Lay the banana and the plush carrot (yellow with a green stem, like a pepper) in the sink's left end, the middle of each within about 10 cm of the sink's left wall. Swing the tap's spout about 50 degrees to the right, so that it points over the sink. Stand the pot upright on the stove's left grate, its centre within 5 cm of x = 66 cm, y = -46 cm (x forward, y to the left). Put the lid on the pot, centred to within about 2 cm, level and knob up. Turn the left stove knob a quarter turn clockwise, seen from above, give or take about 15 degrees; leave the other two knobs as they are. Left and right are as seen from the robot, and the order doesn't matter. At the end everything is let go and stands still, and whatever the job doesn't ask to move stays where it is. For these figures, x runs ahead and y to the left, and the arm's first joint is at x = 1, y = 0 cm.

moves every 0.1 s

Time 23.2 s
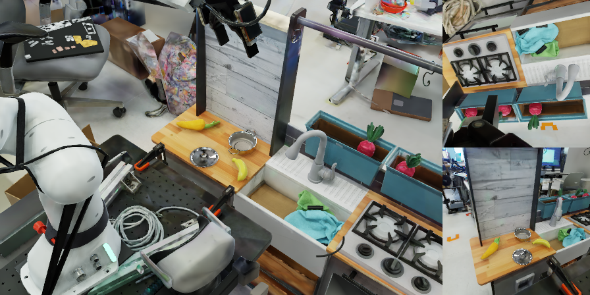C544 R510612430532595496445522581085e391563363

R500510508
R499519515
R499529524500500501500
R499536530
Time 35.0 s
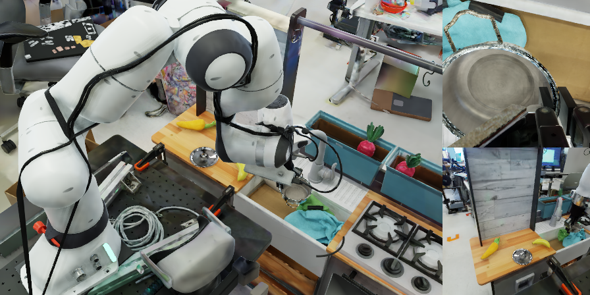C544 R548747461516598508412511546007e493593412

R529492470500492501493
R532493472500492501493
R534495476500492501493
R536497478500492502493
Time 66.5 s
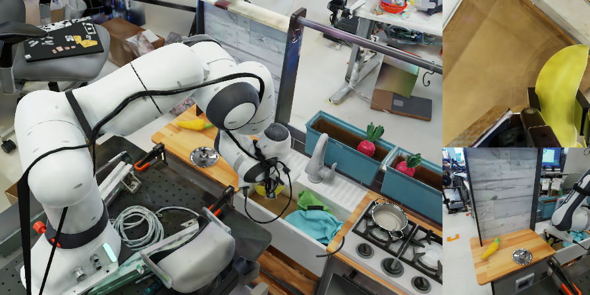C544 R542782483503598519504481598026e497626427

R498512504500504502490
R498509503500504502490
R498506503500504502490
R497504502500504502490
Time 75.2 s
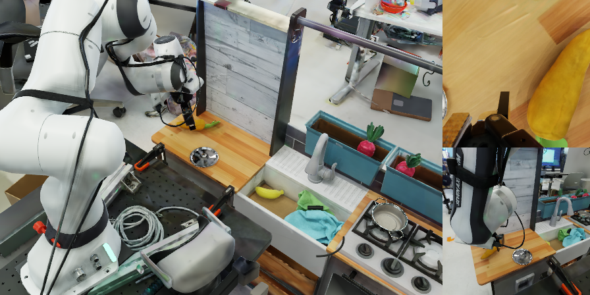C544 R476757544519598500482503598068e436611467

R498515508503496502500
R500513508503497502500
R501512507503497502500
R501512507503497502500
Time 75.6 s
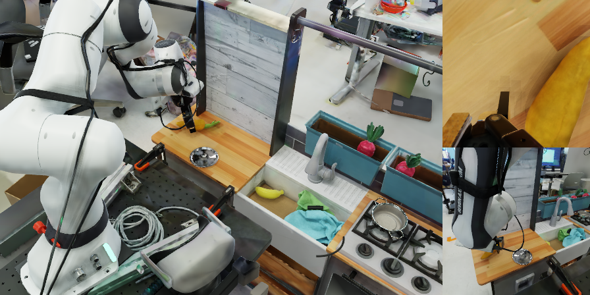C544 R476760544519598500481503598068e436614468

R500510507503497502500
R499508507503497502500
R498505506503497502500
R498504506503497502500
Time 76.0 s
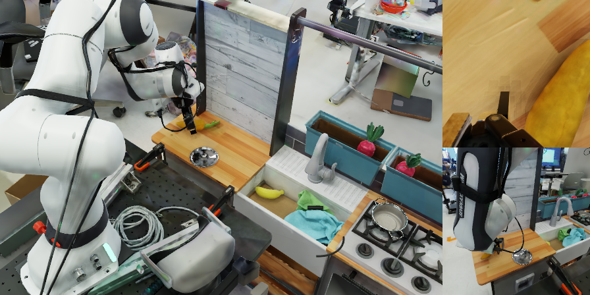C544 R476762545519598500481503598068e437616468

R498503506503497502500
R498503506503497502460
R499503504502498502460
R499502502501499501460
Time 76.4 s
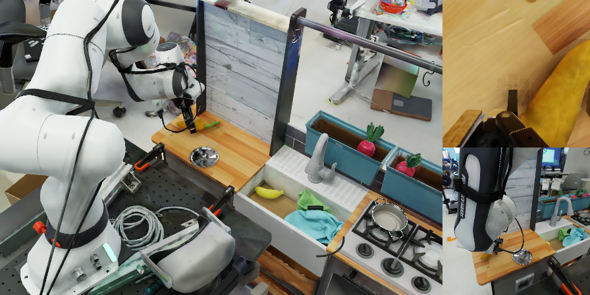C544 R476763546518598503479501598056e438616468

R500501501501499501460
R499500501500500501460
R498500500500500501463
R499500500500501500470
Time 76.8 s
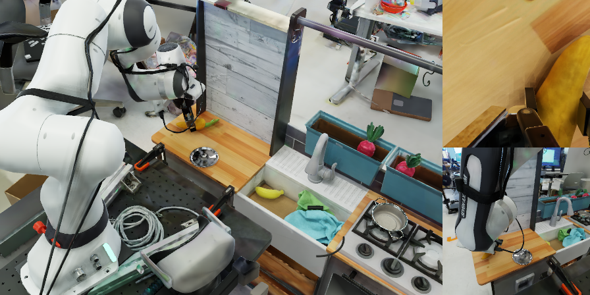C544 R476763546517598504478500598030e438616468

R499500499500501500470
R499500499500500500470
R495487493
R490475487500499501490
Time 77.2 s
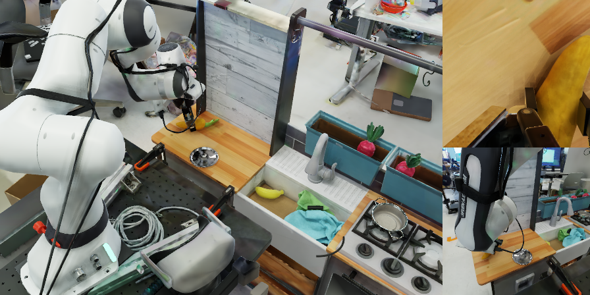C544 R476763547517598504479500598030e438615468

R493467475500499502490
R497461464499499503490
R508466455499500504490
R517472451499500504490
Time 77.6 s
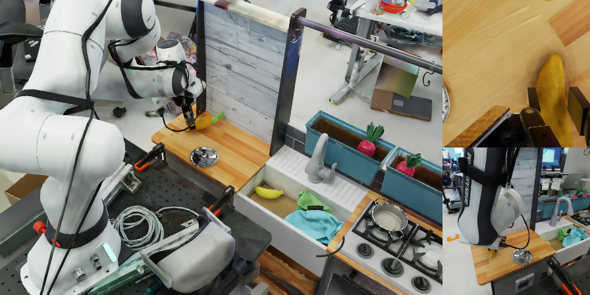C544 R476757542516599504478499597026e439609466

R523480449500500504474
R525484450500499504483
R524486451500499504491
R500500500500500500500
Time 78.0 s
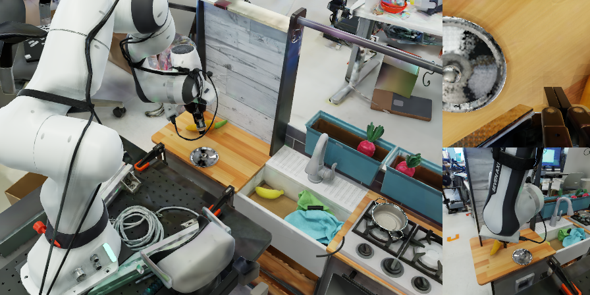C544 R486755529512599505478498597000e447602462

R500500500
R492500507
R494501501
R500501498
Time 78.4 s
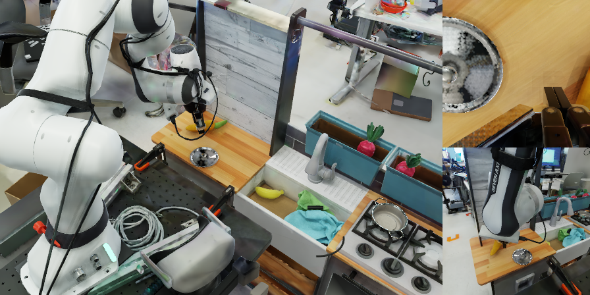C544 R485755531512599505476498597000e447602462

R502500497
R503500498
R502499498
hold
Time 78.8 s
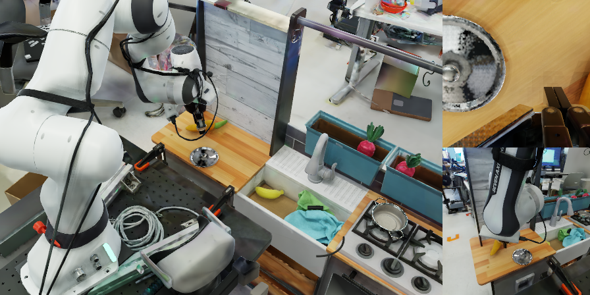C544 R486755530513599505478498597000e447603462

hold
hold
hold
hold
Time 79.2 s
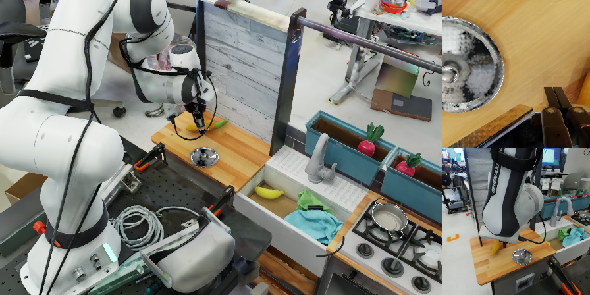C544 R485755531513599505478498598000e446603462

hold
hold
hold
hold
hold
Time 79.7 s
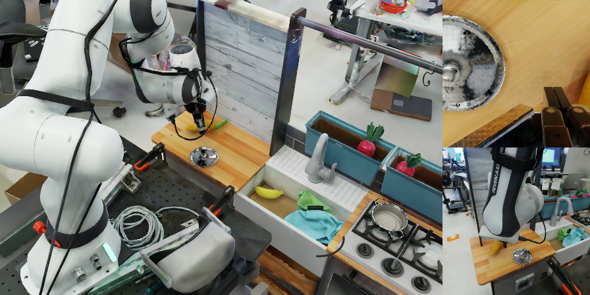C544 R486755531514599505478498597000e447602462

R499486501501501505500
R500472503503503508500
R501471511504504510540
R503473517505504511540
R502479519504503510540
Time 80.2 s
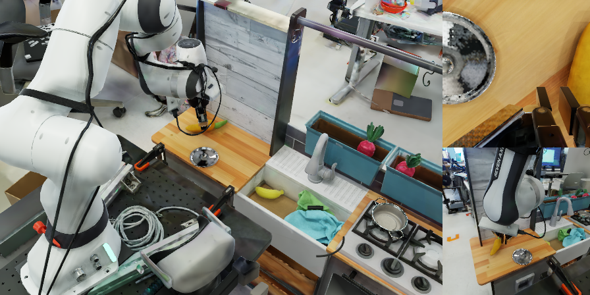C544 R487749533508599508483494598016e452599459

R500486520504502509533
R498492516503500507524
R497496515503499506540
R498499514502499505534
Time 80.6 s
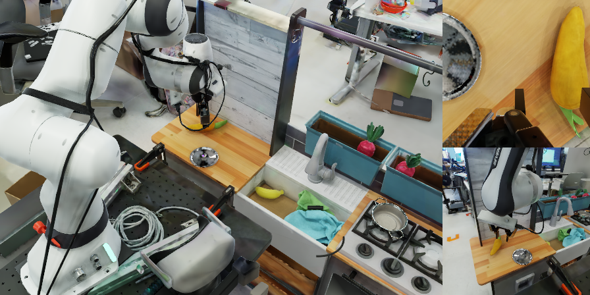C544 R488747536504599510486491599050e455599458

R499501515502499505525
R500502517502499505517
R501504517503499505508
R501504517503499505500
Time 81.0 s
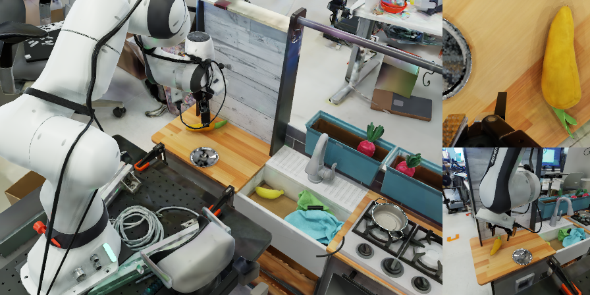C544 R488747539502599510487490599071e456600458

R501504514502499504500
R500503512502499504500
R499501510502499504500
R498501509502499503500
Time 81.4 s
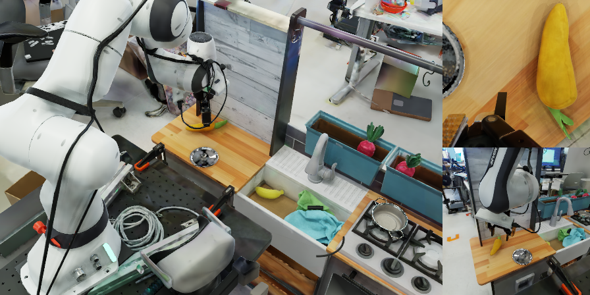C544 R488748540501599511488489599071e457602458

R499500508502498503500
R499500507502498503500
R499500506501498503500
R500500504
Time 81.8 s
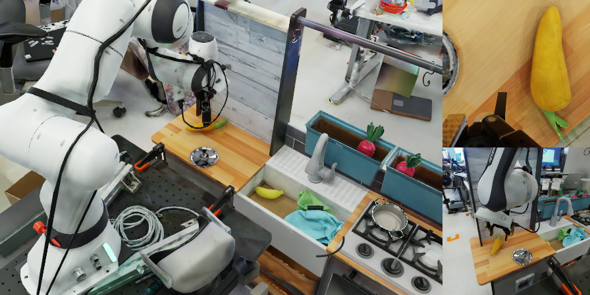C544 R488748541498599512487488598071e458602458

R500501502
hold
hold
hold
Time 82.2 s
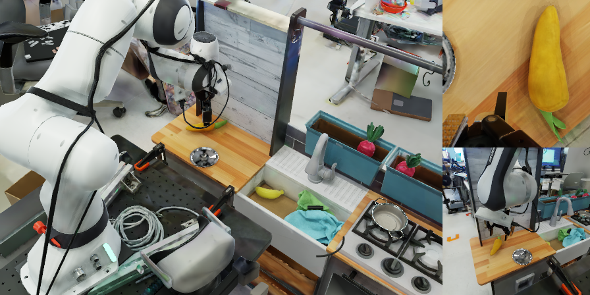C544 R488748542497599512486488598071e459603458

hold
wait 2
R502509503500496499494
R504518507500493499494
R504518507500493499500
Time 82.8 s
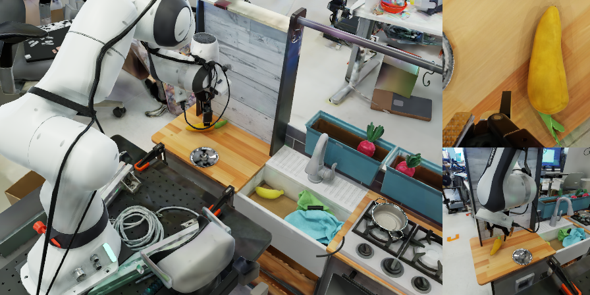C544 R488750543497599512483488598065e459605458

R503523507500495500500
R502523506
R502522505
R502518505
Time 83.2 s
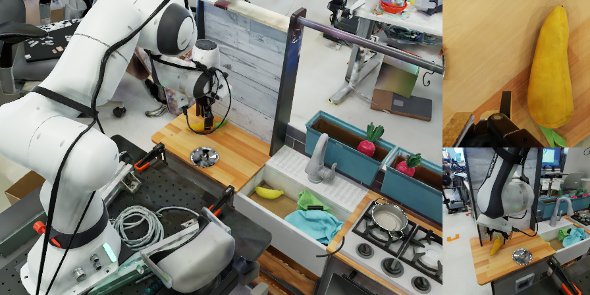C544 R488756543496599512480488597065e460610460

R502515505
R502513505
R502511504
R502511504
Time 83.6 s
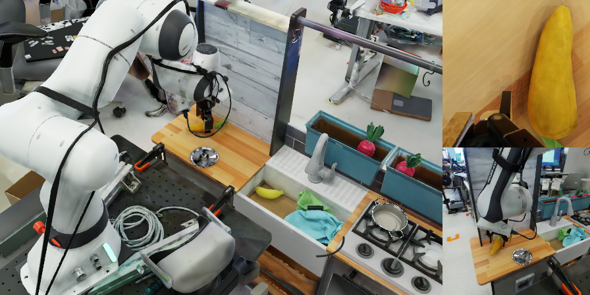C544 R488760544496599512480488597065e460614461

R502511503
R502510503
R502507502
R502504502
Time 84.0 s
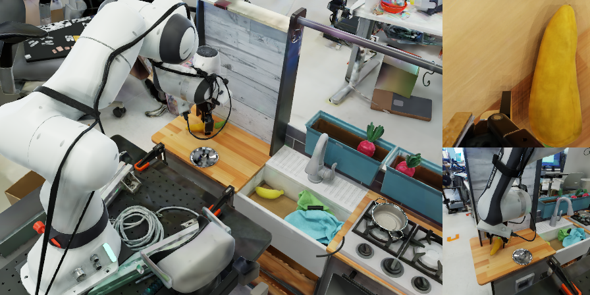C544 R488762544496599512480488597065e460616461

R502502502
R502501502
R501501502501499499460
R501501501501499499460
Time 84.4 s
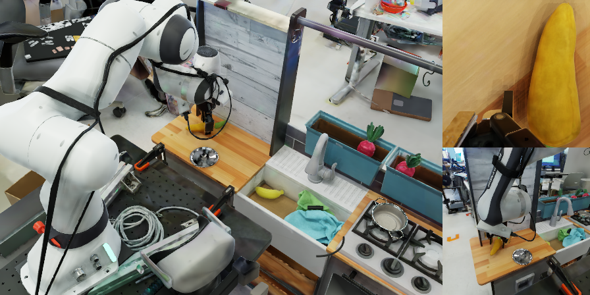C544 R488762545496599512480488597057e460617461

R501501500500500499460
R501501500501500499460
R501501501501501499460
R501500501501501499465
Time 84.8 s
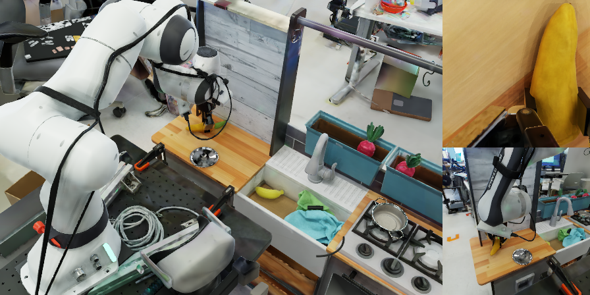C544 R488762545497599512478488597031e461617461

R500500501500501500469
R500500500500501500469
R500500500500501500469
R495488494499502500490
R490475487497503500490
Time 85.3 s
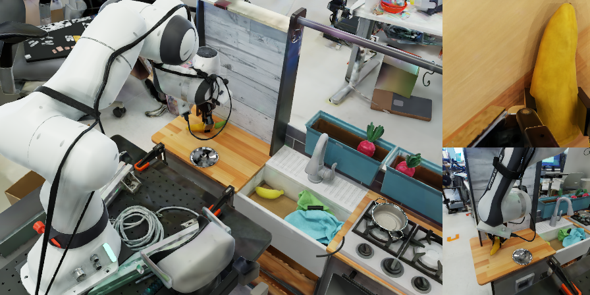C544 R488762545497599512479487597031e461616461

R493468476496504500490
R497462465494504499490
R508467456493504499490
R517474449493504499490
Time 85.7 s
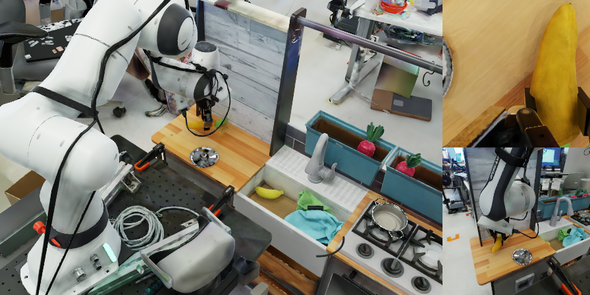C544 R488757542497599511483489598031e460610460

R523481446492504500490
R526486445492504500490
R526488447493503500490
R525488449493502501490
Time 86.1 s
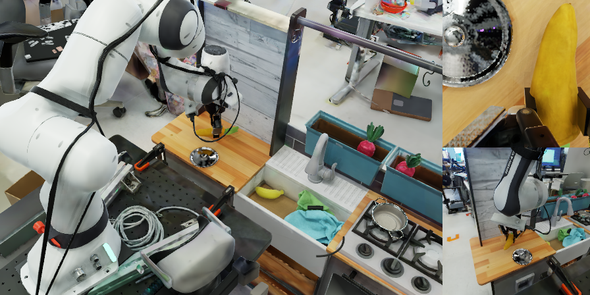C544 R498755528499600506489494599031e463605456

R524487450493502501490
R524486451493501501490
R524485451493501501490
R524485451493500501490
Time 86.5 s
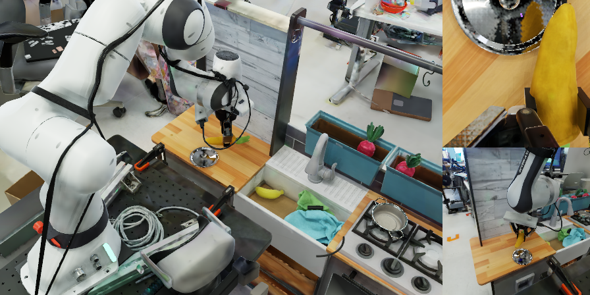C544 R507755517499600502493498600031e467602453

R523486451493500501490
R523486451493500501490
R523486452493500502490
R523486452493500502490
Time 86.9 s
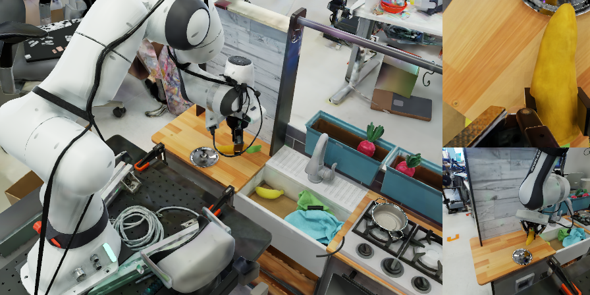C544 R516754505500600497496503600031e470600449

R523486453493501502490
R523486453493501502490
R522486453493501502490
R522486454494500502490
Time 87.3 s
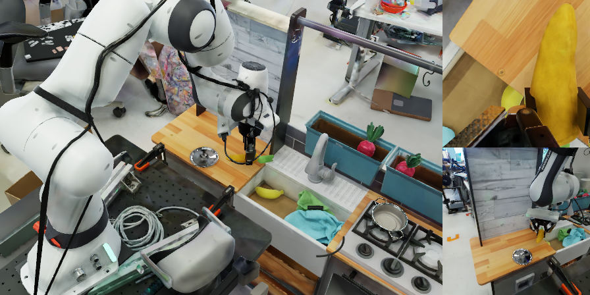C544 R525754494500600492500508600031e474599446

R522486454494500502490
R522486454494501502490
R522490455493501502490
R521493456493501502490
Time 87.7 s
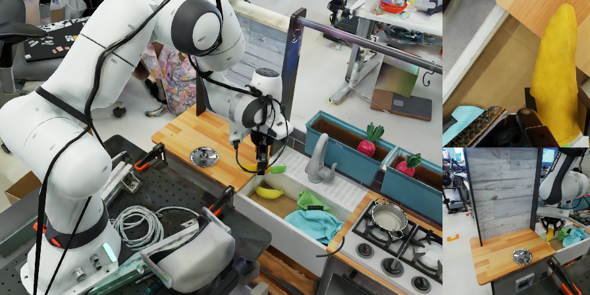C544 R534753482500599488503512599031e477599443

R518505462494500502490
R515516468495500502490
R509530478497499502490
R506540487498498502490
